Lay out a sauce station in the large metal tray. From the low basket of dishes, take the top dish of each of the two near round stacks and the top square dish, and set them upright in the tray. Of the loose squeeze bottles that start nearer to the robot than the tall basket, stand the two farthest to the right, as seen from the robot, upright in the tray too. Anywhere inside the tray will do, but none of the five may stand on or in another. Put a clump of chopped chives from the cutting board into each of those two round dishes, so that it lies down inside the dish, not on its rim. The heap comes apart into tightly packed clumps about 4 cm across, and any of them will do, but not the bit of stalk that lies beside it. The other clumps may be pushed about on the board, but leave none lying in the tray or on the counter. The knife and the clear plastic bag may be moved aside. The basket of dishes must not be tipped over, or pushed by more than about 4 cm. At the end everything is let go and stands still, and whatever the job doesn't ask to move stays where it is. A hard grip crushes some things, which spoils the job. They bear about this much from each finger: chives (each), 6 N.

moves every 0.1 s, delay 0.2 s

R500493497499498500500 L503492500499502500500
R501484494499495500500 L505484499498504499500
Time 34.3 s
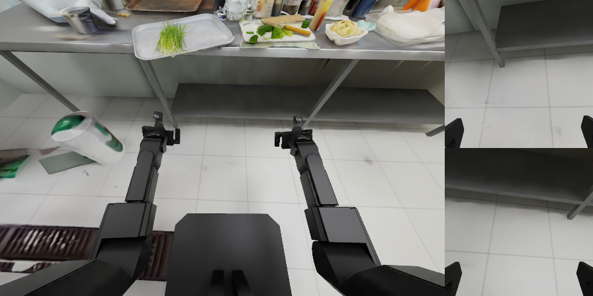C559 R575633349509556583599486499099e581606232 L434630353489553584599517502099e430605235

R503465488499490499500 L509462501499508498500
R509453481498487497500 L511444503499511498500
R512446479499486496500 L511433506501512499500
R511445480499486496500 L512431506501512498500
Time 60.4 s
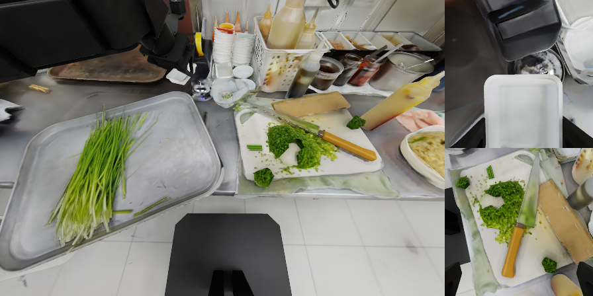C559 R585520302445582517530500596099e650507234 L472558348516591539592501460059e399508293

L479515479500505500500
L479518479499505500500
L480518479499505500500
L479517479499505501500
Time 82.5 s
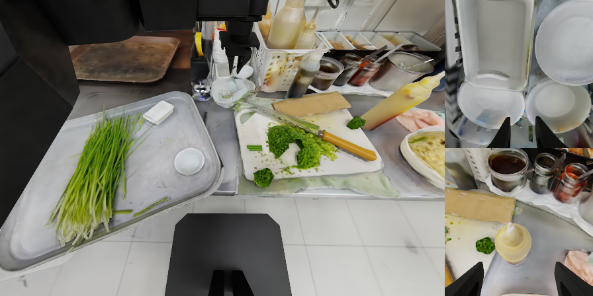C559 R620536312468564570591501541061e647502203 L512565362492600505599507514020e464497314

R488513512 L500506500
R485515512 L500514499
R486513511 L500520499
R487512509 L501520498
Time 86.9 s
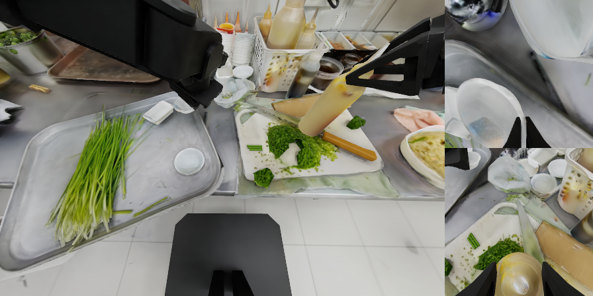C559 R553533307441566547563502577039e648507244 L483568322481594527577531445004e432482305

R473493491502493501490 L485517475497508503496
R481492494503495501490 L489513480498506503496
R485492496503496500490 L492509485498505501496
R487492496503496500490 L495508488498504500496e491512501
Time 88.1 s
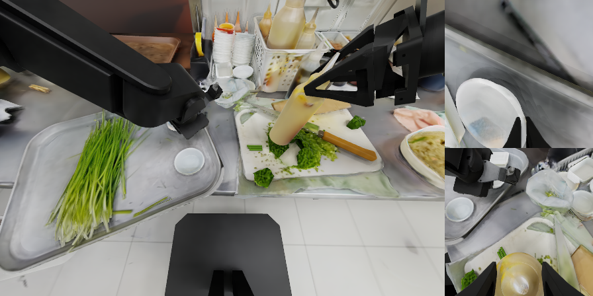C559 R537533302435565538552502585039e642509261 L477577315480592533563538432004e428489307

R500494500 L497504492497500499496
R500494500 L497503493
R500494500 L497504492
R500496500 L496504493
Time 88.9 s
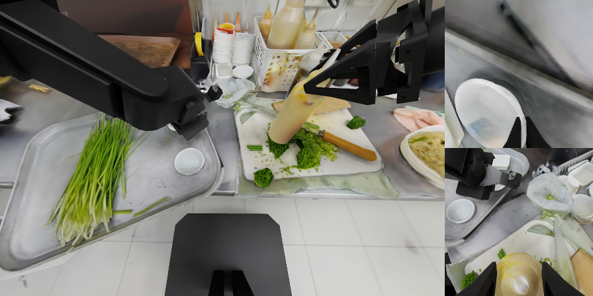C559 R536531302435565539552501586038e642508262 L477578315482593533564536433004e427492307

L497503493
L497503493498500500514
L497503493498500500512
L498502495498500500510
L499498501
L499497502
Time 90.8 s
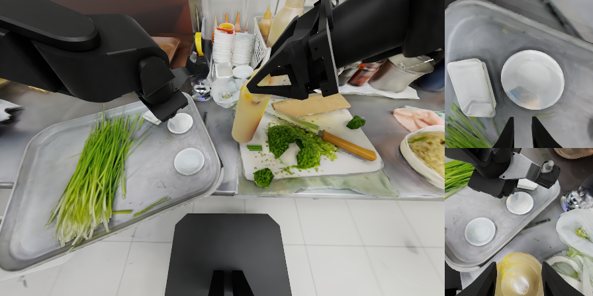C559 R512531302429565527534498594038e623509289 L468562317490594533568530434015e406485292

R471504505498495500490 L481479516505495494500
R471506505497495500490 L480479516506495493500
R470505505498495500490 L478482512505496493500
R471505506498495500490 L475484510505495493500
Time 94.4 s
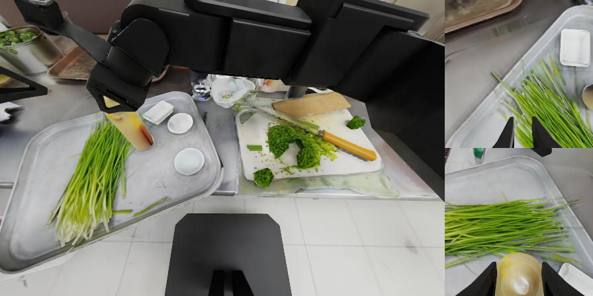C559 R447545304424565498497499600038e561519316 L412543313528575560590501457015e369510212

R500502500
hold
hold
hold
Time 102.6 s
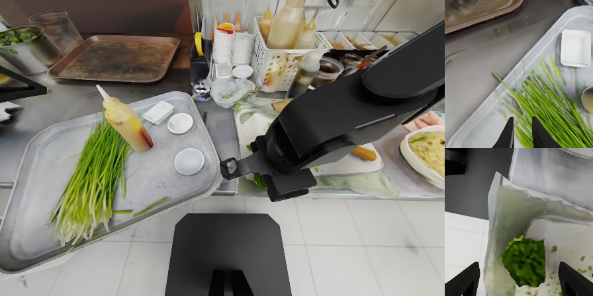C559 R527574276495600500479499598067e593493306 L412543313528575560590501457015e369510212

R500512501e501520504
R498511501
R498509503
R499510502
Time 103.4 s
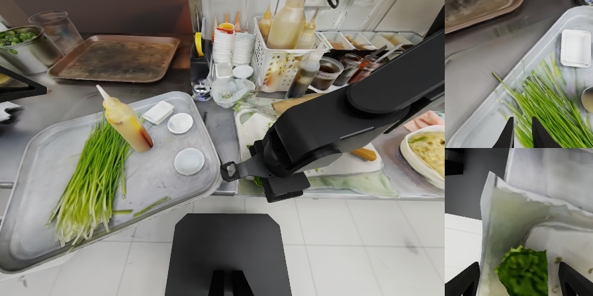C559 R526578277495600500478498598067e593497307 L412543313528575560590501457015e369510212

hold
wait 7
R500500501500501500477
R499500501500502500477
R500500499499501500488
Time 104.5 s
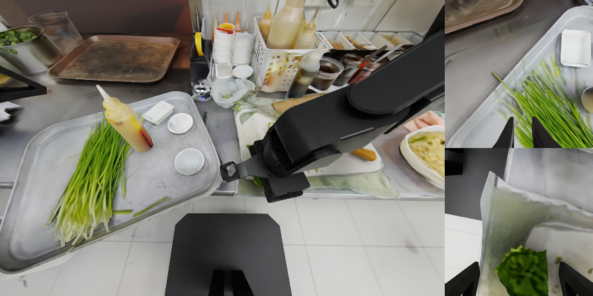C559 R526578277494600501480498598057e593498307 L412543313528575560590501457015e369510212

R500500498
R500500498499501499494
R500500499500501499494
hold
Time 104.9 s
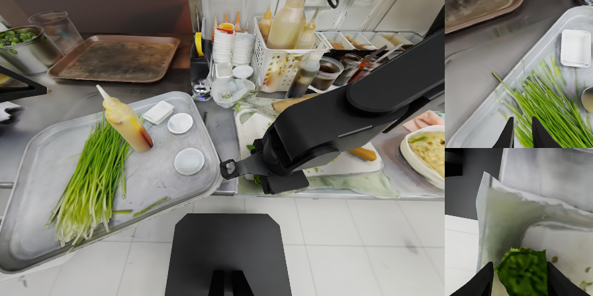C559 R527578277495600500481499598042e594498307 L412543313528575560590501457015e369510212

R499500498e501505501
Re501505500
R498501499
hold
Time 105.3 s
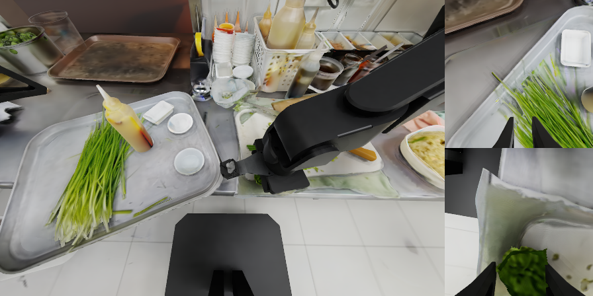C559 R527578277497600500482499598039e594498307 L412543313528575560590501457015e369510212

hold
R499500499500500501505
R499500499500500501505
hold
hold
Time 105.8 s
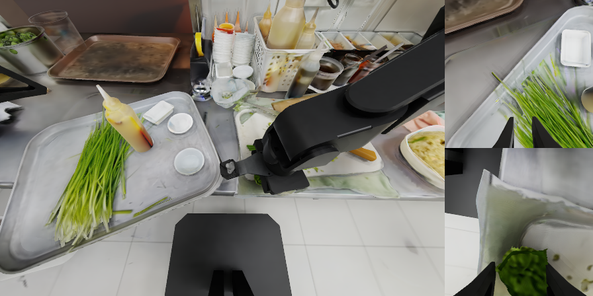C559 R527578277496600500481499598043e594499307 L412543313528575560590501457015e369510212

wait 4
R499500500500500500494
R499500500500500500494
hold
hold
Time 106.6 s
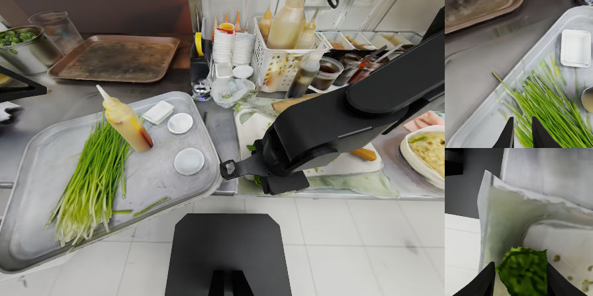C559 R527578277496600500482499598039e594499307 L412543313528575560590501457015e369510212

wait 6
R500497500
R500494500
R499480501
R499468503
R489468510504501502500
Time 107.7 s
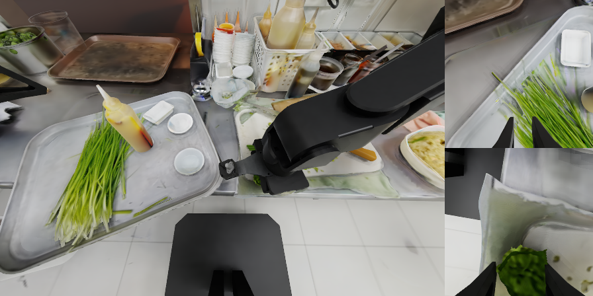C559 R526576276497600497482503598039e594497307 L412543313528575560590501457015e369510212

R483476511503504501500
R476488509501505500500e472480505
R468493513503504501500e463481508
R470495515504505499500
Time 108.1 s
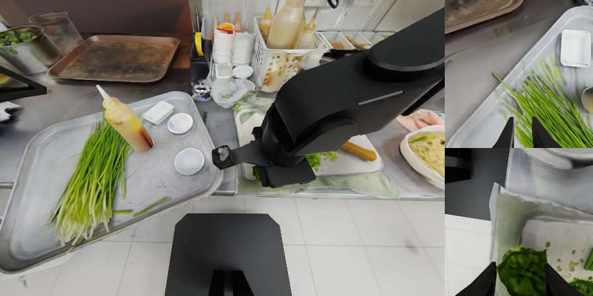C559 R521568277494600496487503599039e591492307 L412543313528575560590501457015e369510212

R471497513502506499500
R469496512502505500500
R468496512501506500500
R469497510501506500500
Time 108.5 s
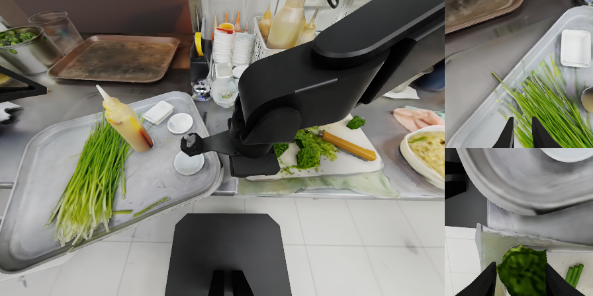C559 R510567282495600500494500600039e578490310 L412543313528575560590501457015e369510212

R469498510501505500500e469494503
R469499508500504500500e469495502
R469500512501504500500
R471501512501504500500
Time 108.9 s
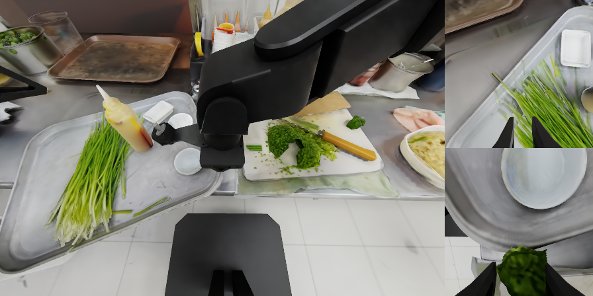C559 R499568284495600500501500600039e567490312 L412543313528575560590501457015e369510212

R475502509501503500500
R480503505
R484502504
R486502505
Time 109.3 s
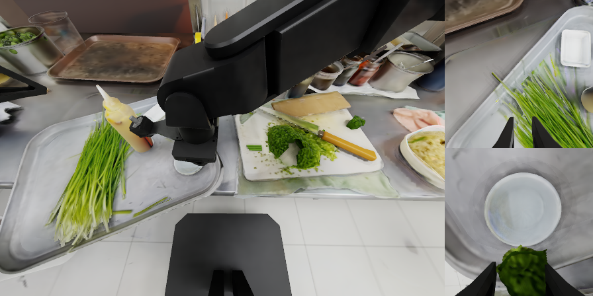C559 R489569288495600501504499600039e559491312 L412543313528575560590501457015e369510212

R488502504
R490502503
R491502503
R493502502
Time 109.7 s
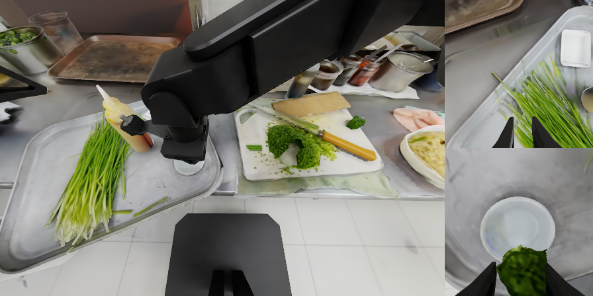C559 R485570289495600501505499600039e555492313 L412543313528575560590501457015e369510212

R494502502
R493502502
R494502502e491496498
R496501501
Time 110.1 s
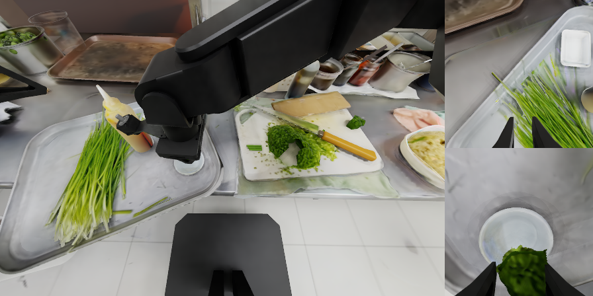C559 R483570290495600501505500600039e554492313 L412543313528575560590501457015e369510212

hold
R500500502
hold
hold
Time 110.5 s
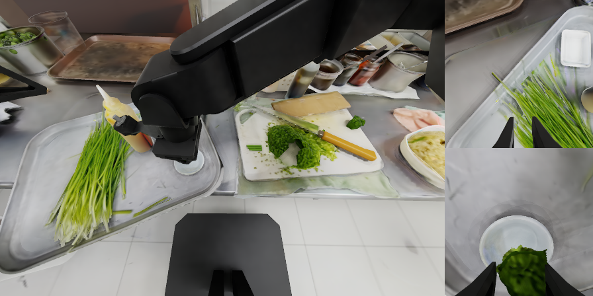C559 R482571289494600500505500600039e552492313 L412543313528575560590501457015e369510212

R500498502
R500498502
hold
hold
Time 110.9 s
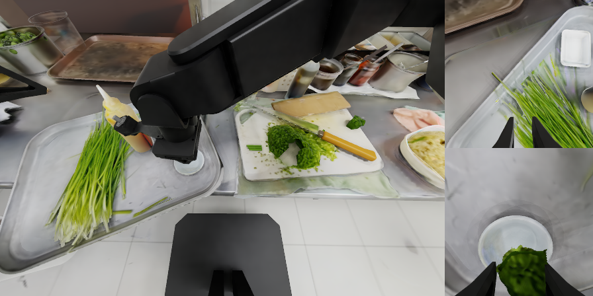C559 R482571290495600501505499600039e552492312 L412543313528575560590501457015e369510212

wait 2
R500503499
R500505499
R499511498
R498515497
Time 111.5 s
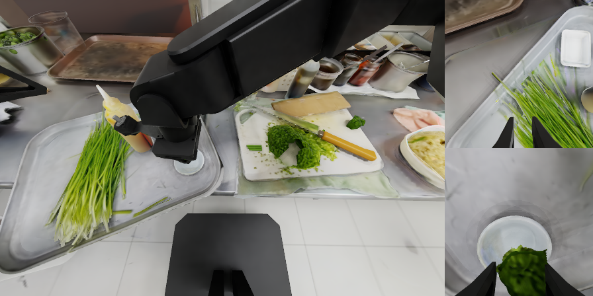C559 R482571290495600501505499600039e551492312 L412543313528575560590501457015e369510212

R498517497
R498516496
R499512497
R499508498e502516504
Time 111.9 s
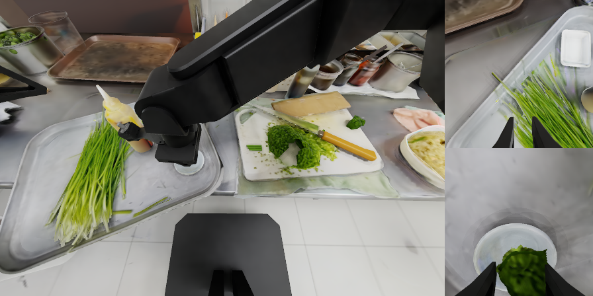C559 R482576289496600502505499600039e549494313 L412543313528575560590501457015e369510212

R499506498499501500508e503514503
R499504496498501501508
R499500498499500501505
R499500498
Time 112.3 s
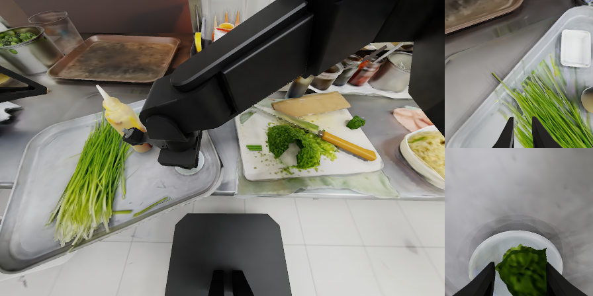C559 R482578289496600502505498600045e549497313 L412543313528575560590501457015e369510212

hold
hold
R499495500
R500490500
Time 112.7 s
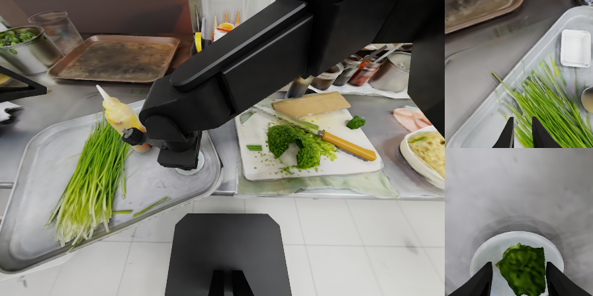C559 R481578289496600501505499600046e549497313 L412543313528575560590501457015e369510212

R503481501
R507473501
R514471506
R520476507
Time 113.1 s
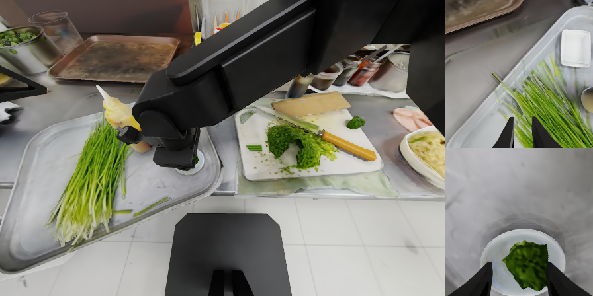C559 R481573288496600500505500600046e552495313 L412543313528575560590501457015e369510212

R526483505500497500500
R527486505501495500500
R529490506501493500525e531480493
R530493506501491500525e531481492
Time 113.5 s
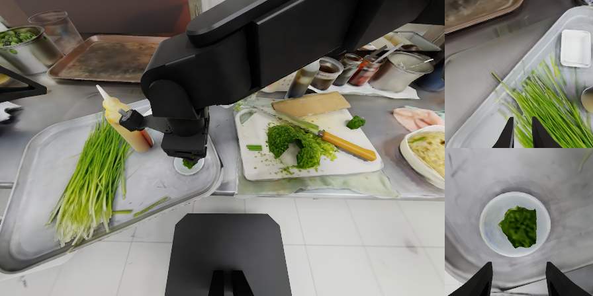C559 R489566290495600500501501600046e561490312 L412543313528575560590501457015e369510212

R534497509502491499514
R534501508501489499500
R534502506501489499500
R533501507502490499500
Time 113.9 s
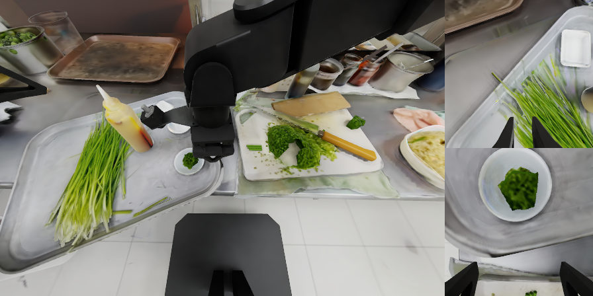C559 R500565292494600498484501599070e573486310 L412543313528575560590501457015e369510212

R533501507501489499500
R533501507501489499500
R532501508501490499500
R532500508501490499500
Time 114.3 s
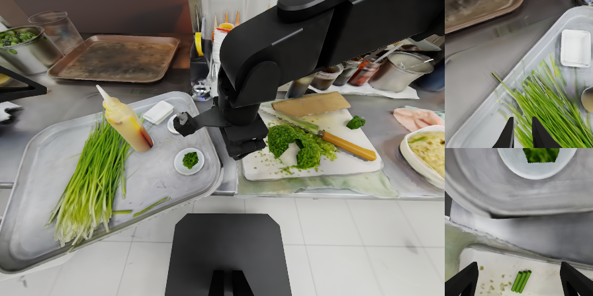C559 R511566293495600498466500594070e584487307 L412543313528575560590501457015e369510212

R532501509501491500500
R532501509501491500500
R530501508501491499500
R524500509501493499500
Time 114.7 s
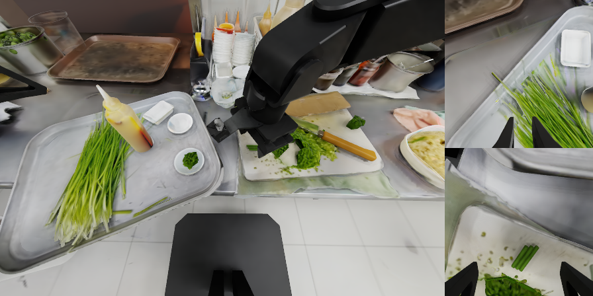C559 R523567295495600497449500586070e595487304 L412543313528575560590501457015e369510212

R520500508501495500500
R518500508501497500500
R515500506501498500500
R512500506501498499500
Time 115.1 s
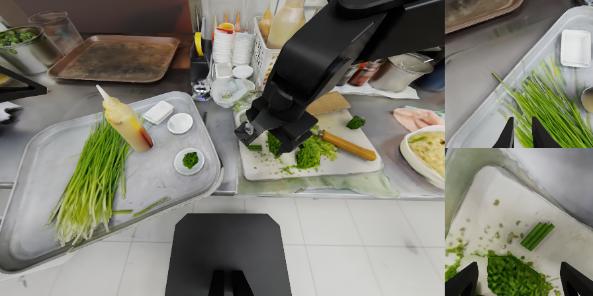C559 R530567296495600496439500579070e601488301 L412543313528575560590501457015e369510212

R511500504500498499500
R511500505501499500500
R509500504
R509500503500500500500
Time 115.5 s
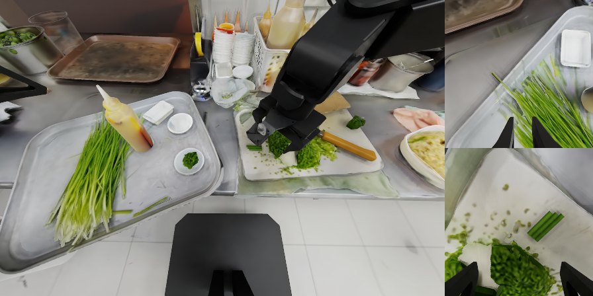C559 R533567297496600497435500576070e604488299 L412543313528575560590501457015e369510212

R509500503500498500500
R507499504
R505499504
R503499502
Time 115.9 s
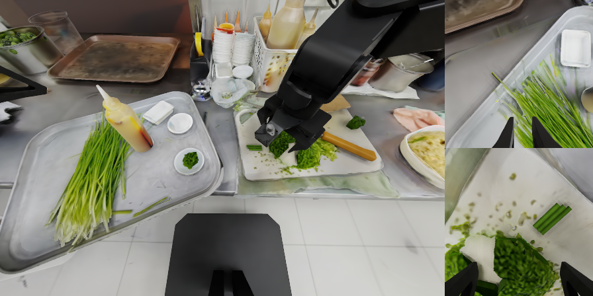C559 R536567297496600497434500575070e606488298 L412543313528575560590501457015e369510212

R503499502
R503499502
R503499502
R502500502
R501500502
hold
